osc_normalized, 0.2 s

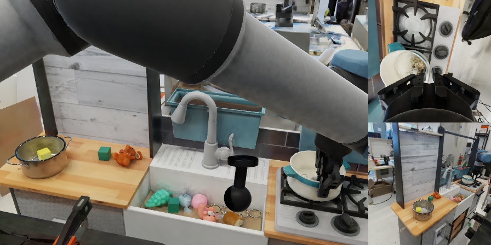R 636 -540 83, 1 0 -100, -98 -18 -1, 17. Camera -14 -412 583, 83 24 -50, 28 -96 0

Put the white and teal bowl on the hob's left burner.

[0.000, 0.001, 0.062, 0.000, 0.000, 0.000, 0.23]
